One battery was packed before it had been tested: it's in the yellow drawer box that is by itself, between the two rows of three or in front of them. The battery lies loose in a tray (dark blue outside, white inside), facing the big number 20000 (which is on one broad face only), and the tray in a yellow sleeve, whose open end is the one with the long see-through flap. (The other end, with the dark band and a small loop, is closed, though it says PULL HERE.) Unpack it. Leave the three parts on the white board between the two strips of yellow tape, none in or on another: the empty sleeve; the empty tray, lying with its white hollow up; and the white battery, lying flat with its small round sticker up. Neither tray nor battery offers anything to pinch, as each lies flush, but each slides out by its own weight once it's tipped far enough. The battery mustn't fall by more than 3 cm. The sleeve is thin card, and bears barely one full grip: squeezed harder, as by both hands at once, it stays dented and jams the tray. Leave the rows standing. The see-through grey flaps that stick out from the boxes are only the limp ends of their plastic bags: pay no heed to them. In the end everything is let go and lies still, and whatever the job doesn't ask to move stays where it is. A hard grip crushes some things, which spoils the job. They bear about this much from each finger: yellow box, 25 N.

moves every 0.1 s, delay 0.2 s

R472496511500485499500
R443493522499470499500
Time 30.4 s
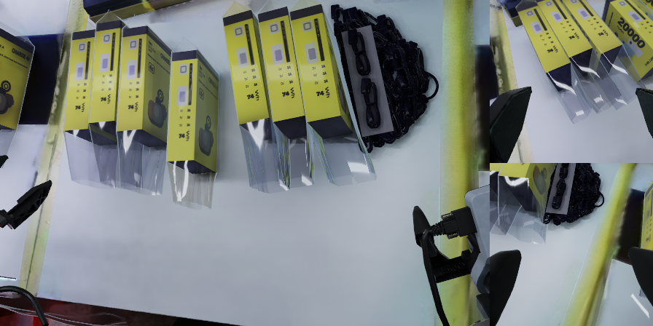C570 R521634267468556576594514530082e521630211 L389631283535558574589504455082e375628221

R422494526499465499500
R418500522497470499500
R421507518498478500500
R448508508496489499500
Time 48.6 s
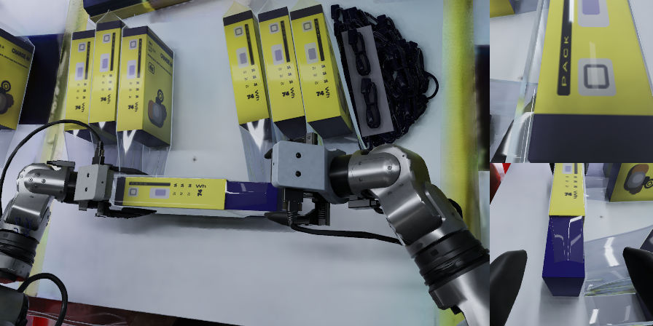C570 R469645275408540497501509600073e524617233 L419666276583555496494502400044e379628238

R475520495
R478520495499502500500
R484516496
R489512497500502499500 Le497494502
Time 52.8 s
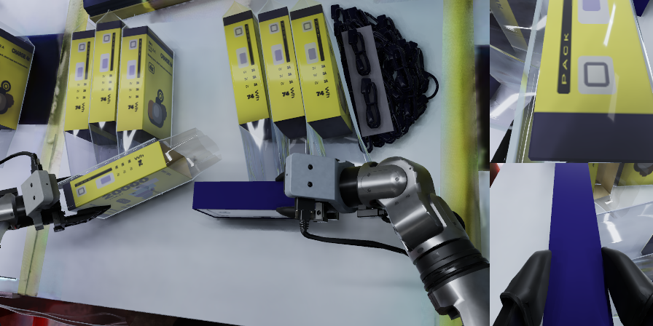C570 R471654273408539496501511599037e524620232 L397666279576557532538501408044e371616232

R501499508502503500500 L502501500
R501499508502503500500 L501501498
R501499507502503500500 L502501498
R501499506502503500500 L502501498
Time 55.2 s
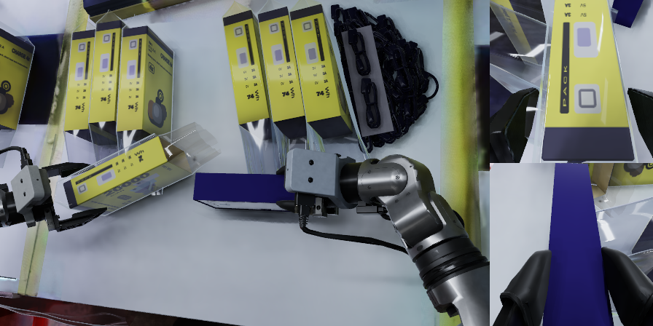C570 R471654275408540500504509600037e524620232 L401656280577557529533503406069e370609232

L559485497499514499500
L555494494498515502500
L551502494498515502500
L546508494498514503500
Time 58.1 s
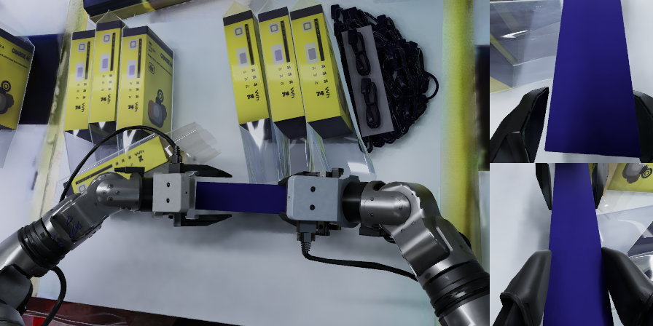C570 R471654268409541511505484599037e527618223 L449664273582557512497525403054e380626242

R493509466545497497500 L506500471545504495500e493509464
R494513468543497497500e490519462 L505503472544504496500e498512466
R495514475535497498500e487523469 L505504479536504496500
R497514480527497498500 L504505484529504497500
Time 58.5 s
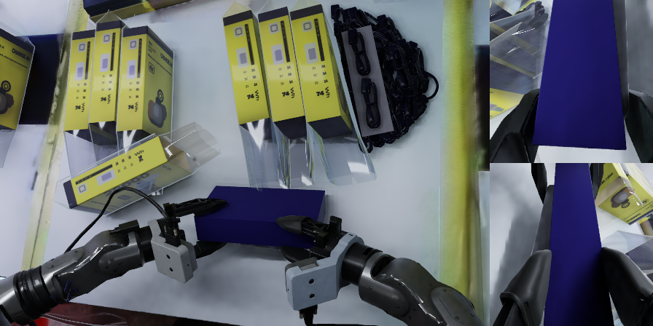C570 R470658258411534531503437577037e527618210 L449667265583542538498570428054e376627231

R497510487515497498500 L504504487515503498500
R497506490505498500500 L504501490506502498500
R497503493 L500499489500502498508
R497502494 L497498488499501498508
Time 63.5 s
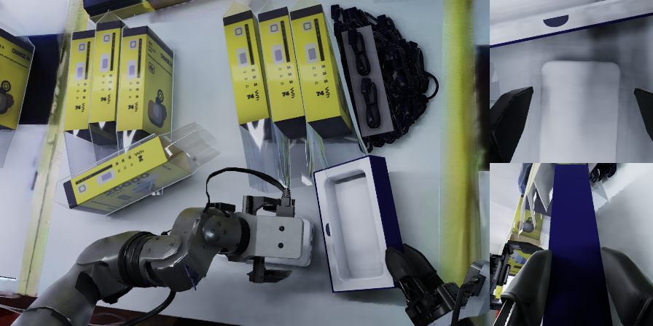C570 R506659254452514587542590508037e527609197 L471670257546589498492502400080e415637252

L503495504
L503495504
L502497503
L501498501
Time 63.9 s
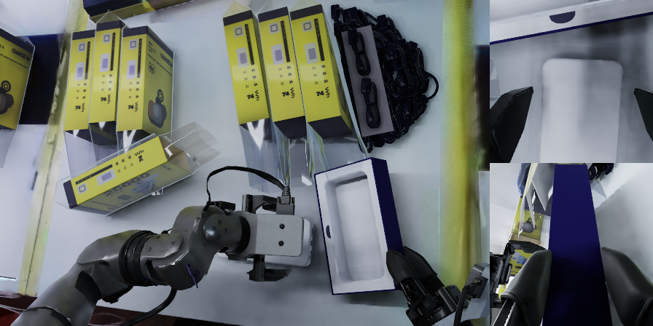C570 R506659254452515587542590508037e527609196 L471669258546589499493502400080e415637252

hold
hold
R501500500500500500523 L504503499500502500500
R500500500500500500523 L507506498500504500500
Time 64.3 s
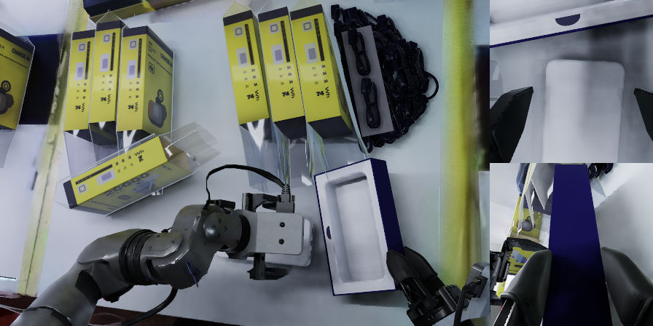C570 R506659254452515586543590508037e527609196 L471669258546589499493502400080e416637252

R506500499500500500515 L506513498500504500500
R512500498e496506494 L502516499
R518500498e496507493 L500518499
R519499498 L500518500
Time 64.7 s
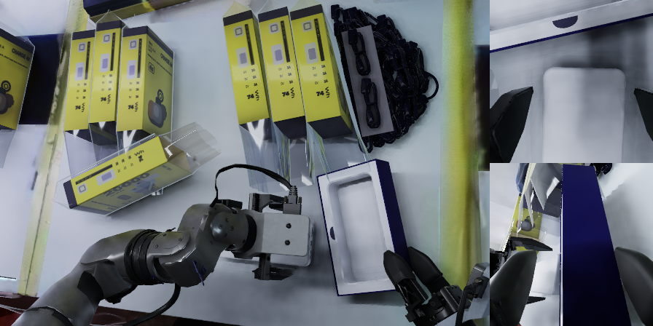C570 R508659254452515586543590508059e526609196 L473672258546589497490501401080e416637251

R519500498 L500516500
R519500498 L500513500
R517491497502497493500e498497495 L500507499
R516481496504495485500e498487490 L500504499
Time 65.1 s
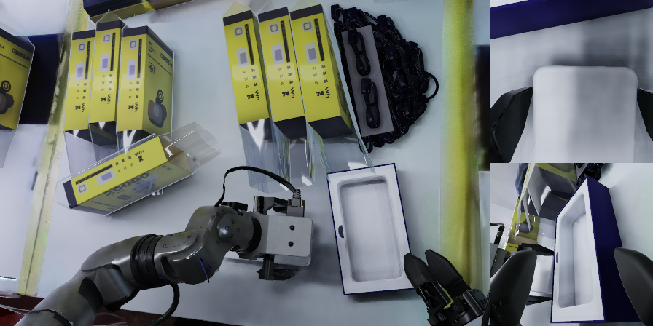C570 R514659253452515586543590508059e526610194 L473677258546589496490501401080e415639249

R514475498505493480500 L500502499500501500495
R512472503507492478500 L500502499500501500495
R512472505509493478500 L500502498500500500490
R511473504509493479500e497484492 L499501498500500500490
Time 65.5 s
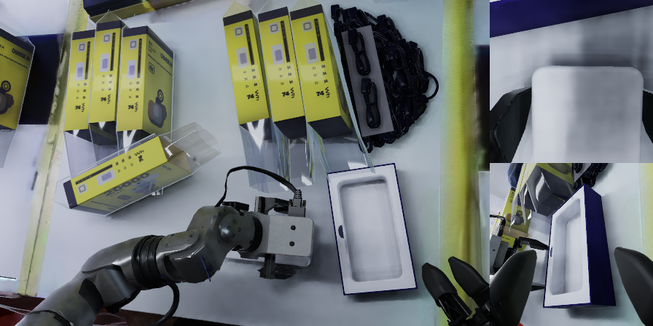C570 R519653250449523583559580513059e525605192 L473678258546588496489501401075e415639249

R510476505509493479500e496489491 L499501499500500500490
R509479504508493478500 L500500499500501500490
R506487503505495485500 L500500499500500500495
R504491504504498492500 L500500499500500500495
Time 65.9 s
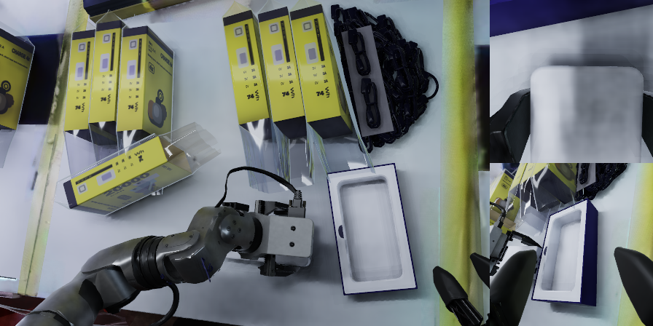C570 R522647250449530580574562524059e525599190 L473678257546588496489501401069e415639249

R503496504503500498500 L500500499500500500495
R502498502 L500500499500500500505
R503498501
R502499500
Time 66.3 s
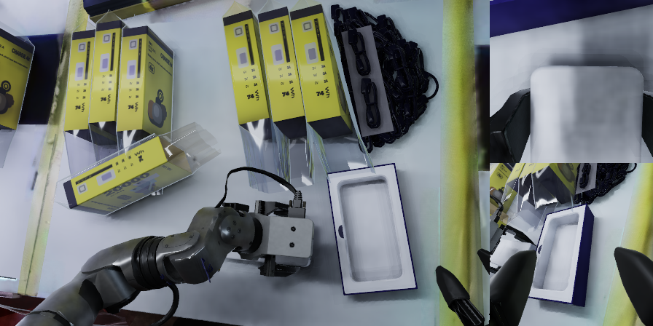C570 R522645251448530580577557529059e524598189 L473678257546588496489502401069e415639249

R502499500
R501499501
hold
hold
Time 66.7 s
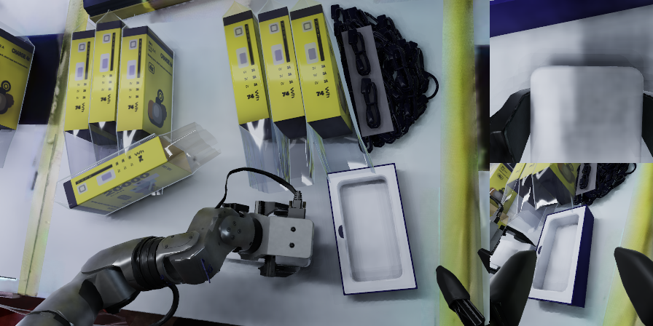C570 R522645251449530580577557528059e524598189 L473678257547588496489502401069e415640248

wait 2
L500491501500500495500
L500482502499499489500
L501468505498497478500
L504458508499496469500
L502452510500495461500
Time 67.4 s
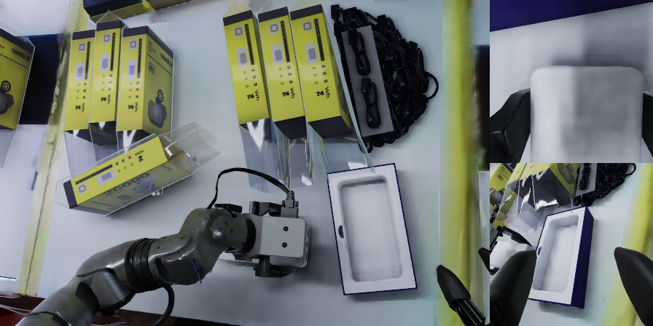C570 R522645251449530580577556529059e524598189 L471675257554584496492501400069e410641245

L499448511501494457500
L493449512503494455500
L489450512505494454500
L483455511507493454500
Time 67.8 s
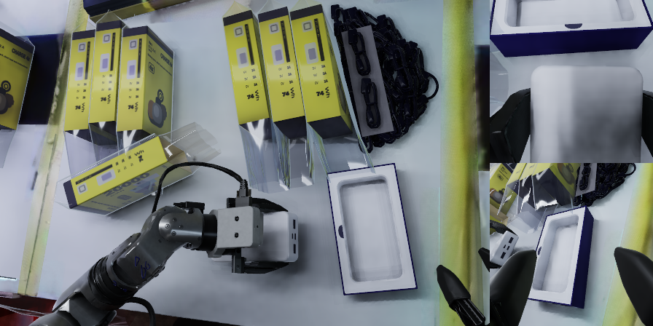C570 R522645251449530580577556529059e524598189 L470663259585553501502497400069e401644234

L477461509506493455500
L472469506507493456500
L469476504507494458500
L472486502506495466500
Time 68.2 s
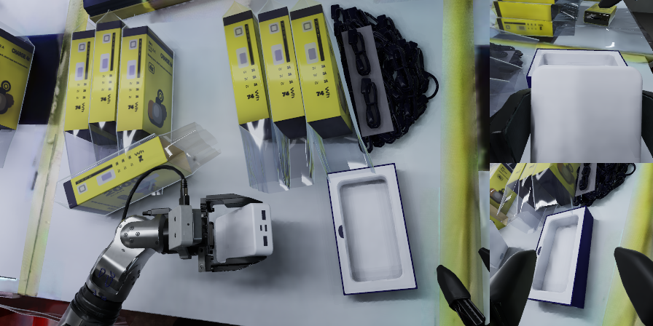C570 R523645251449530580578556528059e524598189 L463651261599505510510498400069e398645221

L475493501505496474500
L477500500503498486500
L477504499500498493500
L470506498
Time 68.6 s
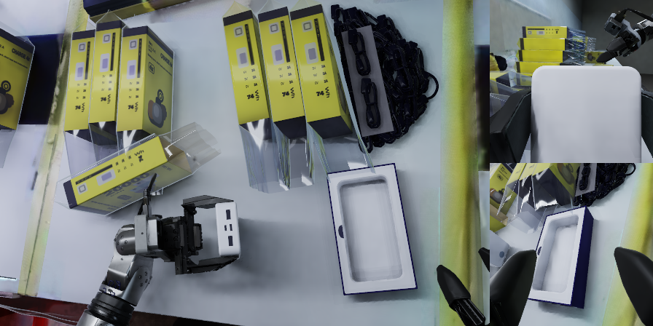C570 R523645251449530580578556528059e524598189 L455647261595470512513501401069e401646218

L462508497
L457510496498499504500e471489499
L456510496498499506500e468486499
L456512494497498510500
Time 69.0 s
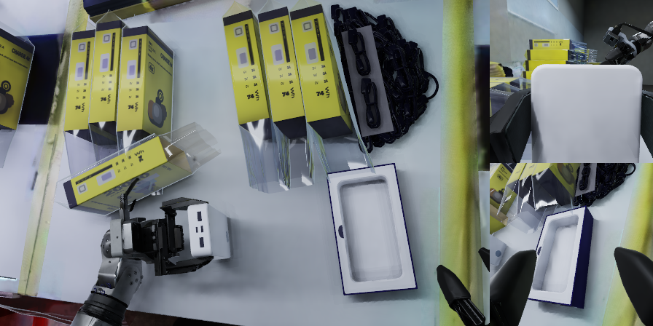C570 R523645251449530580578556528059e524598189 L445648261594468513514501401069e397644217

L458514493496497511500
L459518493497496515500
L462521493497496516500
L466526492496496520500e478482498
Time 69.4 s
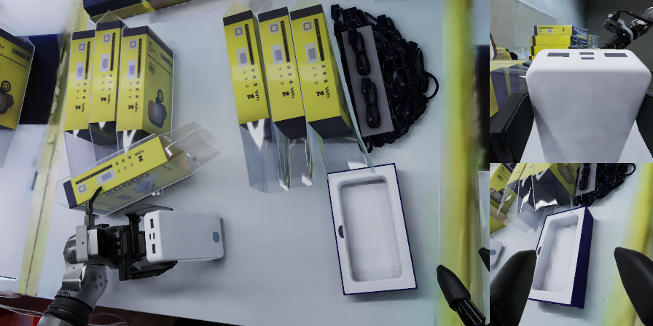C570 R523645251449530580578556528059e524598189 L431652259597480515516501401069e388640216

L468529492496496522500e477480499
L473532492495497525500
L478533492495496524500
L481535492495497526500
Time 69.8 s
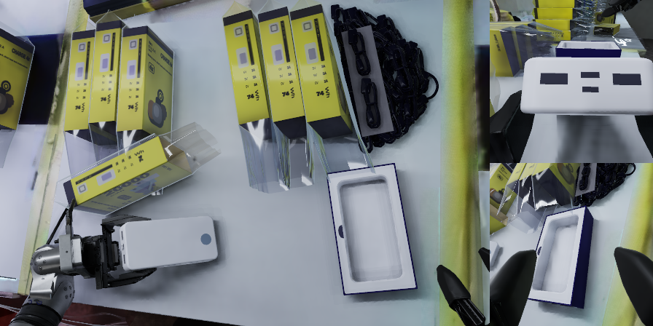C570 R523645251449530580578556528059e524598189 L421660257598504519519502402069e381634215

L484534493495497525500
L488529495495499522500
L491524497496500518500
L493519497496500513500
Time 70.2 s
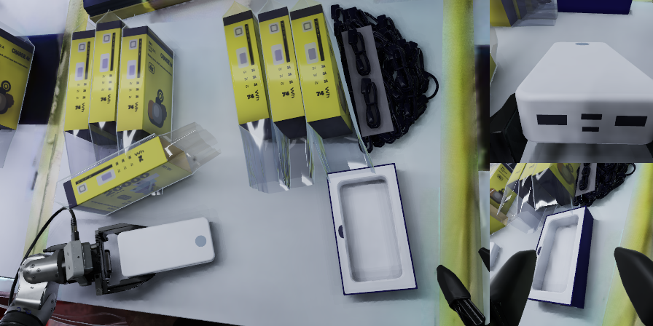C570 R523645251449530580578556528059e524598189 L416671255592532522522503403069e378631214

L494515498497499508500
L494509498498499505500
L495505498499499503500
L494503498
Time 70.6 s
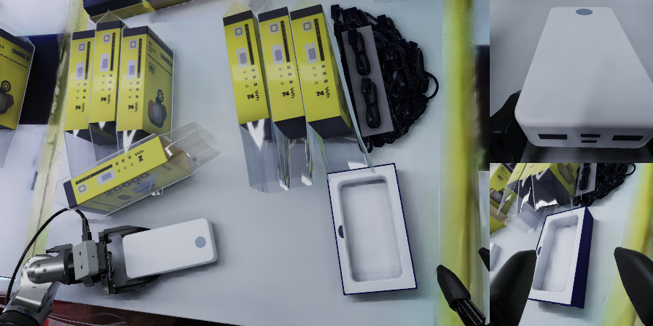C570 R523645251449530580578556528059e524598189 L415676254589541521522502402069e378630214

L495502498
L495502499
L495502499
L496501499
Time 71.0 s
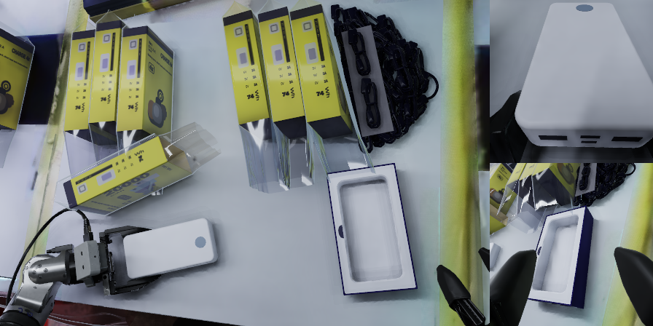C570 R523645251449530580578556528059e524598189 L415676254588542521522503402069e378630214

L496501500
L498500500
hold
hold
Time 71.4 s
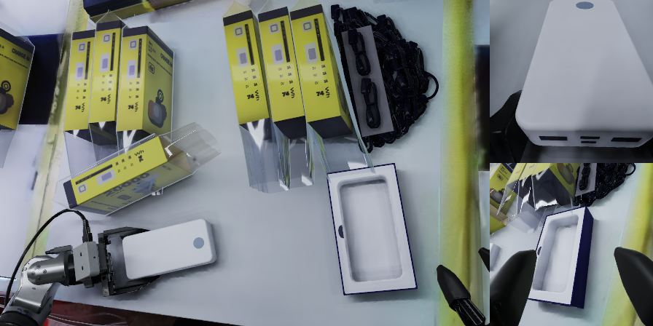C570 R523645251449530580578556528059e524598189 L414677254588543521522503403069e378630214

L499500501500500500514
L499500501500500500513
L501499500500500499509
hold
L501499501
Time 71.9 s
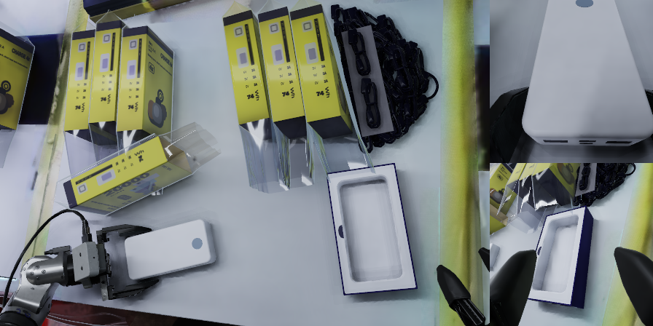C570 R523645251449530580578556528059e524598189 L414677254587545521522502402081e378630214

L501499501
L499486500
L497474499
L495464500
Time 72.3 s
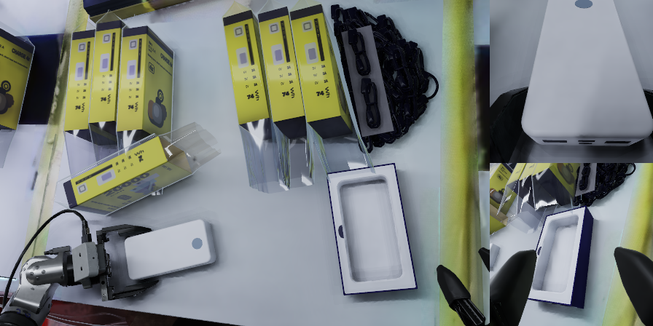C570 R523645251449530580578556528059e524598189 L413676253587544520522502402081e376628213

L494461503
L491461503
L490461503
L493474504
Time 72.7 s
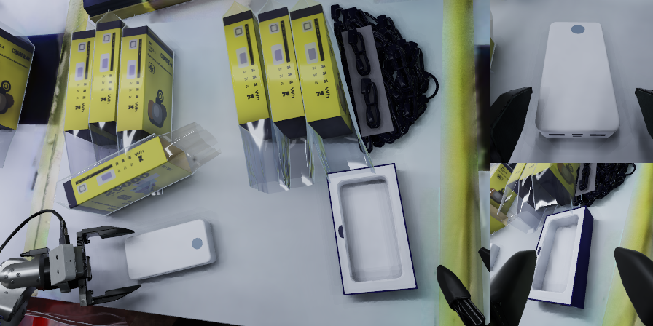C570 R523645251449530580578556528059e524598189 L410664252587545519521501402081e372619211

L498486504
L500495504
L500498502
hold
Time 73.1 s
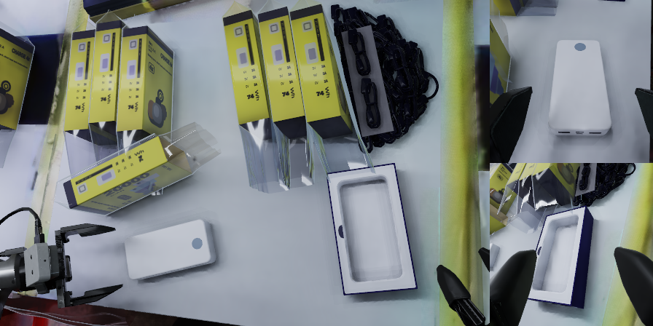C570 R523645251449530580578556528059e524598189 L408658253588544521522502403081e370614210

hold
hold
hold
hold
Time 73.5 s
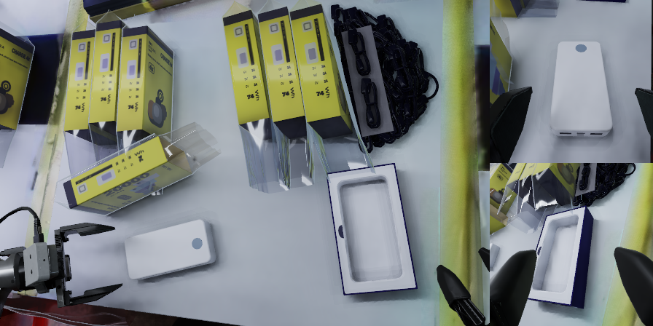C570 R523645251449530580578556528059e524598189 L408658253588544521522502403081e370614210

hold
hold
hold
hold
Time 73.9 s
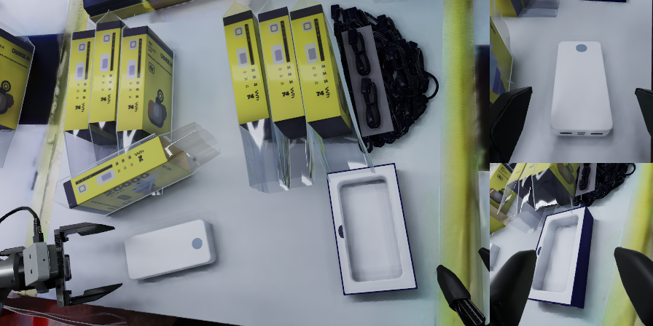C570 R523645251449530580578556528059e524598189 L408658253587544521522502403081e370614210

hold
hold
hold
hold
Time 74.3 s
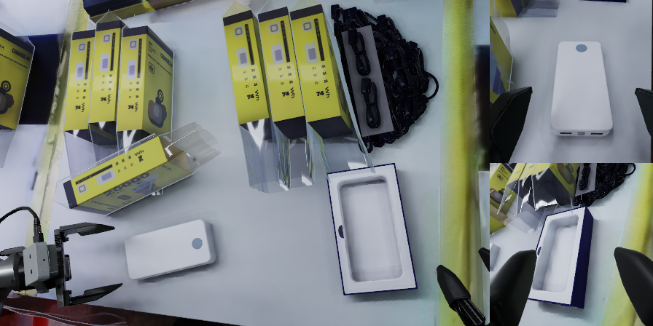C570 R523645251449530580578556528059e524598189 L408658253587544521522502403081e370614210

done
